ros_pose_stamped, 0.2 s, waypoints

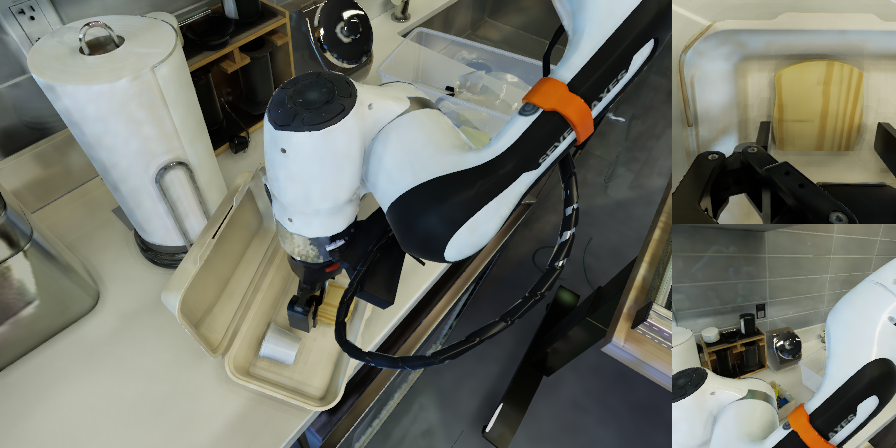R 469 539 22, 2 1 -100, -35 94 0, 77. Camera 284 728 555, 38 -46 -80, -78 -63 0
pose: {position: {x: 0.4690, y: 0.5393, z: 0.0221}, orientation: {x: -0.176, y: 0.984, z: 0.003, w: 0.010}}
gripper: {position: 0.0766}

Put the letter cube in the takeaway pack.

pose: {position: {x: 0.4534, y: 0.5126, z: 0.0910}, orientation: {x: -0.191, y: 0.982, z: 0.000, w: 0.002}}
gripper: {position: 0.0362}
